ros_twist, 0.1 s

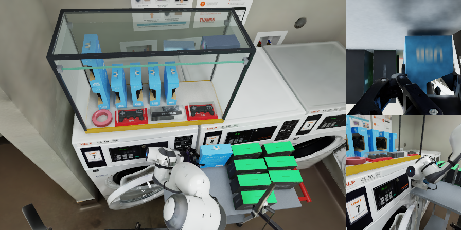R 509 -287 -144, 5 -92 -39, 100 6 0, 54. Camera 4 -12 1028, 58 -8 -81, -5 -100 7

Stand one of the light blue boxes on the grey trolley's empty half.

twist: {linear: {x: 0.000, y: 0.000, z: 0.000}, angular: {x: 0.00, y: 0.00, z: 0.00}}
gripper: {position: 0.014}
